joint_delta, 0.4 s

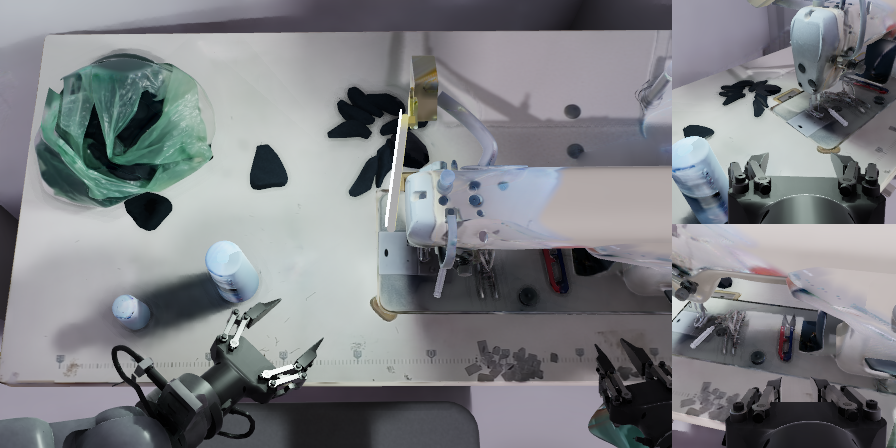R joints -12 -7 -96 123 62 25 29, 286 -359 91, 74 12 -67, 19 -98 3, 34. L joints 29 -30 66 -121 -46 4 -34, 319 29 106, 62 -57 -53, -68 -73 -2, 72. Camera 110 -16 1091, 32 0 -95, -1 -100 0

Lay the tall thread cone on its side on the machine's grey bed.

R500500500500500500500501 L502578498497499436540501
